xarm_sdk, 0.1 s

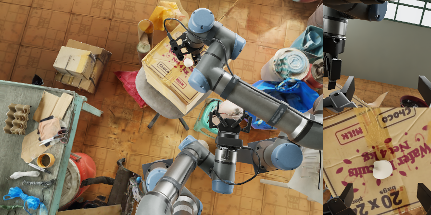R 508 43 1093, 0 0 -100, 96 26 0, 87. L 257 -39 1229, 94 -33 6, -33 -92 20, 87. Camera 148 244 2105, 16 -3 -99, -20 -98 0
right.set_servo_cartesian([507.5, 43.2, 1093.1, -180.0, -0.1, 105.4])
right.set_gripper_position(842)
left.set_servo_cartesian([256.9, -38.9, 1229.3, 74.3, -78.0, 86.3])
left.set_gripper_position(842)

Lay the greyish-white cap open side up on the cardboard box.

finish()
